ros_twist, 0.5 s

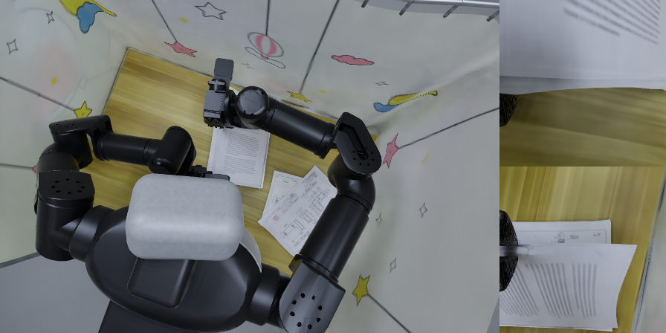R 337 63 179, 0 0 -100, 20 -98 0, 9. L 153 65 26, 5 -23 -97, -98 -20 0, 9. Camera 176 -77 1125, 7 2 -100, 33 -94 0

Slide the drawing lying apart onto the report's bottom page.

right_twist: {linear: {x: 0.000, y: 0.000, z: 0.000}, angular: {x: 0.00, y: 0.00, z: 0.00}}
right_gripper: {position: 0.000}
left_twist: {linear: {x: 0.000, y: 0.001, z: 0.000}, angular: {x: 0.00, y: 0.00, z: -0.02}}
left_gripper: {position: 0.028}
